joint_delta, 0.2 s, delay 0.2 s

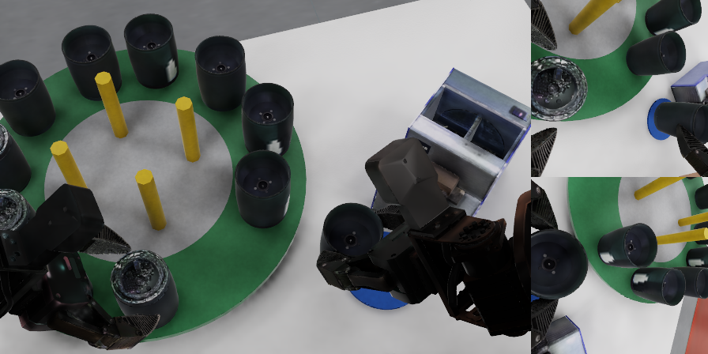R joints -16 -44 21 -127 -79 68 -38, 436 -141 112, 57 29 -77, 47 -88 1, 69. L joints -36 54 -48 -117 26 48 -40, 427 100 91, 17 -61 -77, -96 -27 0, 87. Camera 122 13 838, 49 -9 -87, -17 -98 0

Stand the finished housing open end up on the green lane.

R438608558547482534404477 L500499500500500500500499
